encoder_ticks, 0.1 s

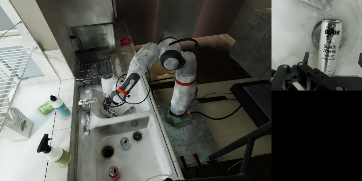R joints -42 13 27 -134 -2 151 19, 516 -127 -66, 7 6 -100, 56 82 9, 88. Camera 398 486 900, -9 -61 -78, -99 15 0
1568,2197,2352,518,2026,3761,2266,88

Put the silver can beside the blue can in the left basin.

1613,2280,2309,580,1978,3792,2323,88
